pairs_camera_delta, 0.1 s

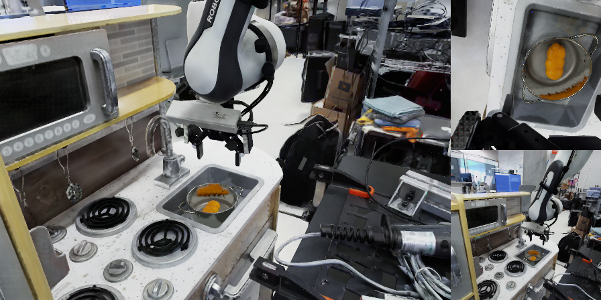R -14 25 747, 4 81 58, -94 -17 29, 84. Camera 488, 0 -88 -47

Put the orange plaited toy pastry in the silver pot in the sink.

position x=+9 y=-8 z=-15 rotation rx=+0.2 ry=+0.2 rz=+0.0 grip=+1
